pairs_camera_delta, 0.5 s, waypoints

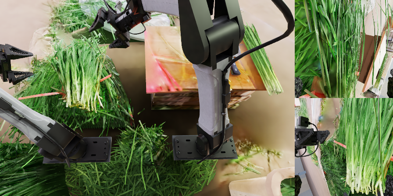R -166 -221 586, -84 33 43, 54 36 76, 93. L -464 -132 628, 65 -21 73, 43 -70 -57, 93. Camera 859, 2 -44 -90

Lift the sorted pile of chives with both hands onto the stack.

R: position x=+1 y=+3 z=+4 rotation rx=-0.5 ry=+0.3 rz=-0.3 grip=+1 | L: position x=+6 y=-15 z=-33 rotation rx=+2.3 ry=+1.6 rz=-2.6 grip=+1
